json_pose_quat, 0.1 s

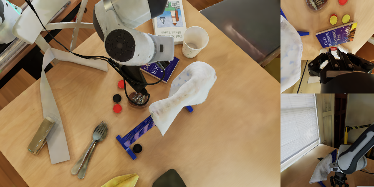R 501 271 111, 2 45 -89, -99 11 4, 30. Camera 687 -45 941, -16 20 -97, 77 64 0
{"arm": {"position": [0.501, 0.271, 0.111], "rotation": [0.160, -0.645, 0.729, 0.167], "gripper": 0.030}}

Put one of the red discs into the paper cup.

{"arm": {"position": [0.508, 0.300, 0.128], "rotation": [0.111, -0.619, 0.768, 0.120], "gripper": 0.000}}
